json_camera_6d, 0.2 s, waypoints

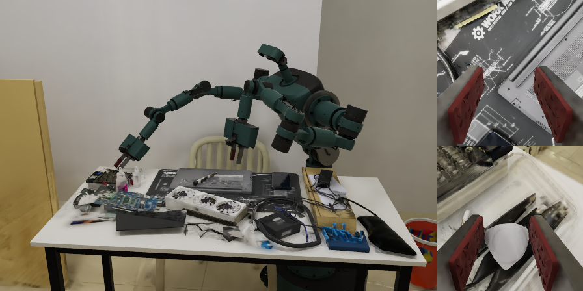R -435 89 1941, -61 77 -17, -58 -29 77, 31. L 65 51 1696, -16 96 23, -58 -28 77, 33. Camera 794, 0 -94 -34
{"right": {"position": [-0.435, 0.089, 1.941], "rotation": [-0.544, -0.564, -0.621, -0.576, -0.287, 0.765], "gripper": 0.031}, "left": {"position": [0.065, 0.051, 1.696], "rotation": [-0.800, 0.003, -0.600, -0.576, -0.279, 0.768], "gripper": 0.033}}

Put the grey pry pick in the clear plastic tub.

{"right": {"position": [-0.436, 0.093, 1.941], "rotation": [-0.543, -0.565, -0.621, -0.577, -0.285, 0.765], "gripper": 0.026}, "left": {"position": [0.065, 0.051, 1.696], "rotation": [-0.801, 0.002, -0.599, -0.576, -0.279, 0.768], "gripper": 0.034}}
